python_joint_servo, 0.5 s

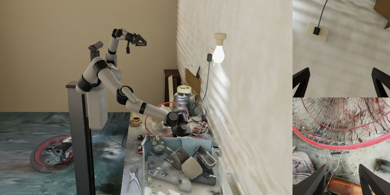R joints -51 31 -36 -40 4 -33 -95, 508 -231 49, -23 55 -80, 93 36 -2, 47. L joints 30 83 128 -128 25 -46 -87, 273 242 498, 93 -2 -36, -9 95 -31, 89. Camera 475 -1756 837, -9 94 -34, 100 10 0
right.servo_j([-0.896, 0.533, -0.626, -0.700, 0.078, -0.576, -1.662])
right.gripper.move(0.047)
left.servo_j([0.528, 1.444, 2.226, -2.226, 0.429, -0.795, -1.524])
left.gripper.move(0.089)

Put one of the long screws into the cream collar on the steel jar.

right.servo_j([-0.892, 0.519, -0.602, -0.685, 0.061, -0.588, -1.683])
right.gripper.move(0.046)
